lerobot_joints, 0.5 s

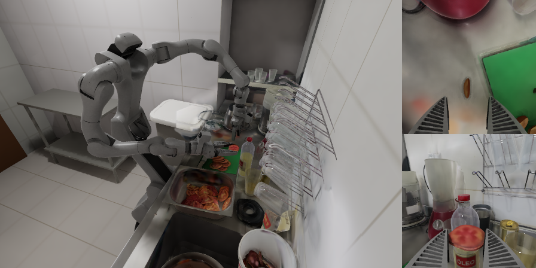R joints -91 -11 -19 -119 3 -16 10, 532 35 214, 83 52 -19, 53 -85 -3, 60. L joints -31 42 141 -73 -119 52 3, 499 347 80, 0 0 -100, -27 -96 0, 68. Camera 656 -802 878, -28 77 -56, 94 34 0
{"right_j1.pos": -91.1, "right_j2.pos": -11.4, "right_j3.pos": -19.0, "right_j4.pos": -118.8, "right_j5.pos": 3.1, "right_j6.pos": -16.2, "right_j7.pos": 9.7, "right_grip.pos": 50, "left_j1.pos": -31.1, "left_j2.pos": 41.7, "left_j3.pos": 141.1, "left_j4.pos": -72.7, "left_j5.pos": -119.3, "left_j6.pos": 52.2, "left_j7.pos": 2.9, "left_grip.pos": 56}

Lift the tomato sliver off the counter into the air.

{"right_j1.pos": -91.2, "right_j2.pos": -11.4, "right_j3.pos": -17.9, "right_j4.pos": -118.6, "right_j5.pos": 3.7, "right_j6.pos": -16.2, "right_j7.pos": 9.4, "right_grip.pos": 49, "left_j1.pos": -29.4, "left_j2.pos": 40.3, "left_j3.pos": 140.8, "left_j4.pos": -70.3, "left_j5.pos": -118.8, "left_j6.pos": 51.7, "left_j7.pos": 1.6, "left_grip.pos": 58}
